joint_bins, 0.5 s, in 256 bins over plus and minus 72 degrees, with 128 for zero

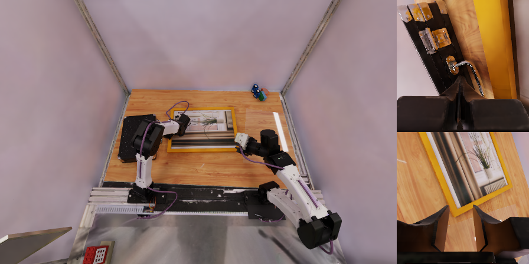R joints 18 44 36 -27 -30 -48, 231 -169 172, 53 69 -49, 84 -35 41, 42. L joints -25 120 70 -31 -56 12, 378 287 30, 44 71 -56, -29 -47 -83, 0. Camera -167 14 959, 51 2 -86, 1 -100 -2

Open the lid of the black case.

128 128 128 128 128 128 119 129 124 129 124 128 129 0
